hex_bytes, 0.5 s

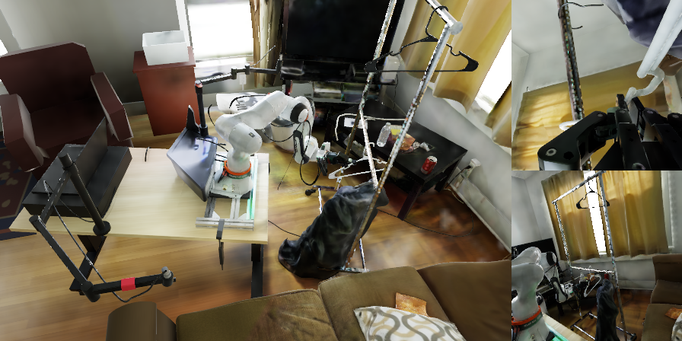R 558 1230 1331, 77 -28 -57, 42 90 11, 6. Camera 1560, 0 70 72, 100 0 0

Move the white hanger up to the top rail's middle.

9A25A061A7F18587BBFF5
